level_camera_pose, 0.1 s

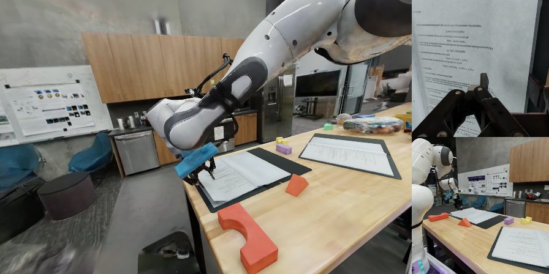R -28 332 478, 36 91 18, -85 40 -35, 45. Camera 369, -3 30 95, 100 10 0
R493583370536591518415540465045

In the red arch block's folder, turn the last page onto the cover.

R494582370537591516416540464045
